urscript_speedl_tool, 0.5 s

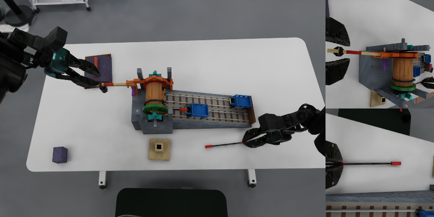R 285 843 215, -49 87 -5, -11 0 99, 3. L -247 660 390, 64 77 1, 1 0 -100, 25. Camera 860, -3 92 39, 100 4 0

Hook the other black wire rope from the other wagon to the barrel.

speedl(in_tool([0.022, -0.001, -0.040, 0.00, 0.00, 0.00]), a=5) # right
rq_move(255) # right
speedl(in_tool([0.000, 0.000, 0.000, 0.00, 0.00, 0.00]), a=5) # left
rq_move(185) # left
